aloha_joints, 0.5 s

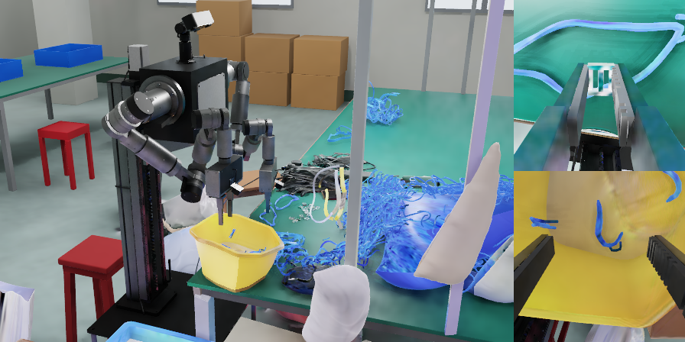R joints 126 -124 -78 -125 -65 141 -45, 241 -265 162, 0 0 -100, -6 -100 0, 55. L joints -93 -114 152 -104 10 127 -69, 257 90 44, 0 0 -100, 19 -98 0, 14. Camera 847 -1682 869, -32 88 -34, 94 34 0
[-1.624, -1.995, 2.651, -1.820, 0.180, 2.218, -1.213, 0.15, 2.195, -2.158, -1.361, -2.189, -1.126, 2.467, -0.785, 0.60]

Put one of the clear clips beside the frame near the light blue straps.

[-1.630, -1.991, 2.631, -1.791, 0.171, 2.187, -1.205, 0.00, 2.195, -2.158, -1.361, -2.189, -1.126, 2.467, -0.785, 0.60]
